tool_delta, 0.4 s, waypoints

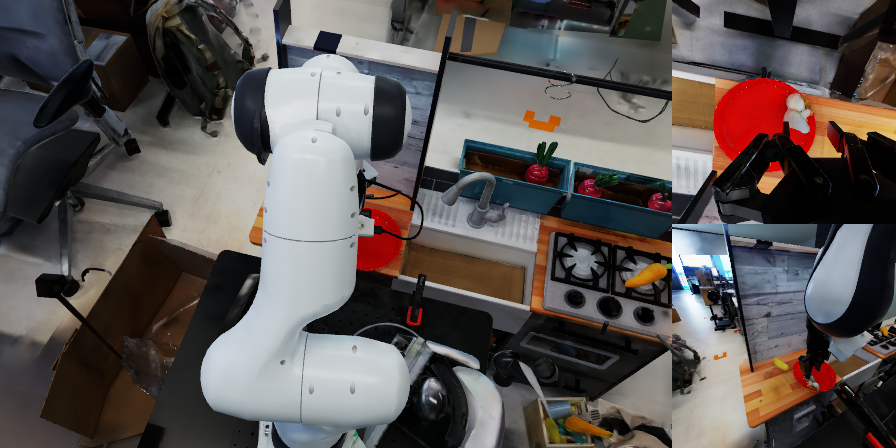R 8 1172 689, -1 100 -1, -100 -1 7, 52. Camera 1265, 0 85 52, 100 0 0

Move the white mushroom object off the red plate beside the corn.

R493500498501499501499
